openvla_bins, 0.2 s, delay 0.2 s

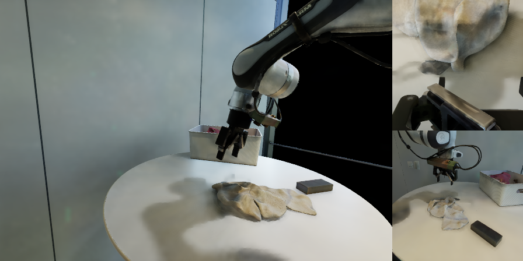R 102 95 590, -28 95 15, -64 -7 -77, 88. Camera 315, 3 -99 -16

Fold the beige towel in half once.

151 131 128 125 146 126 222
